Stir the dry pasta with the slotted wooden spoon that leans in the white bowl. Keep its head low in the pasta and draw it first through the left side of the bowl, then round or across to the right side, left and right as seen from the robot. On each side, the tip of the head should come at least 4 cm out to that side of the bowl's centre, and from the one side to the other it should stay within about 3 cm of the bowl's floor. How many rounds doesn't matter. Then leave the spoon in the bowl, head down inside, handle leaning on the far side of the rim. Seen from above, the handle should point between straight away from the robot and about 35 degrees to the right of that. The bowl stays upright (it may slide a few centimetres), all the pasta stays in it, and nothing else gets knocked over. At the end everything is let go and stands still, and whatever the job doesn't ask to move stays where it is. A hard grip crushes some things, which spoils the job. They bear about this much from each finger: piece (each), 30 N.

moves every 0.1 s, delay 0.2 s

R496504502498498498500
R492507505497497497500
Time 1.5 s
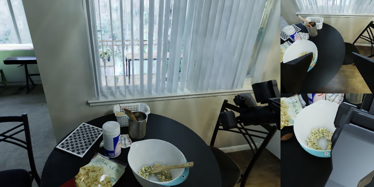C524 R594595399477562575596503526086

R489508506496496496500
R489508506496496495500
R489508506496496495500
R492506505497497497500
R492506504497497497492
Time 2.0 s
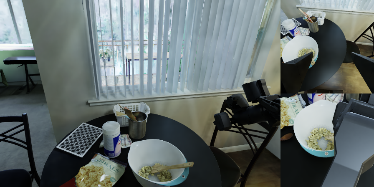C524 R591598401477567571595500531086

R491507504497496496492
R490509504497495496500
R490509505497496496500
R489509505496496496500
R491507504497496496500
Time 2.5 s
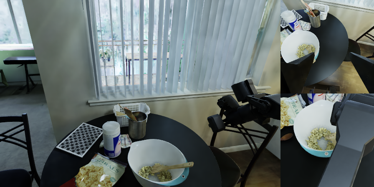C524 R587602404478573565593496537078

R491508504497496496500
R490508503497496496500
R490509503497496496500
R490510503497496496500
R490510503496496495500
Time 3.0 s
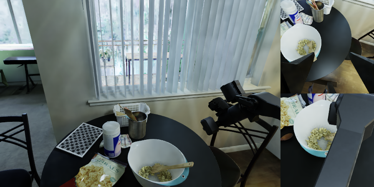C524 R581608406479579558589492544078

R490509503497496496500
R491509503497496496492
R491510503497496496492
R490510502497496496500
R490510502497496496500
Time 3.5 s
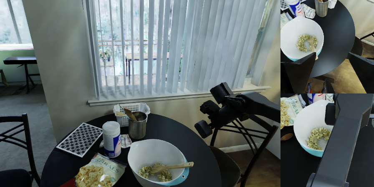C524 R577613407481584551585488551069

R490510502497496496500
R490509502497495496500
R490510501497496496500
R490511501497496496500
R490511501497495496500
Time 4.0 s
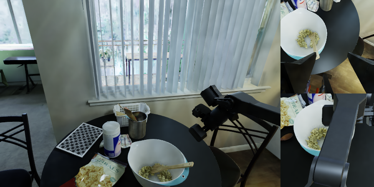C524 R572618408483588545580486558070

R491510501497495496500
R490510500497496496500
R490511501498496496500
R493507500499497498500
R494507500498497498492
